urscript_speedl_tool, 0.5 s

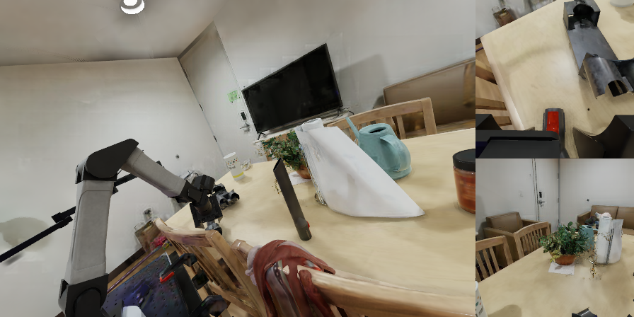R -286 374 667, -28 67 69, 96 13 26, 64. Camera 394, -10 22 97, 92 40 0

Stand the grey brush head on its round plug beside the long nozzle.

speedl(in_tool([-0.004, -0.002, 0.000, 0.00, -0.01, 0.01]), a=5)
rq_move(255)
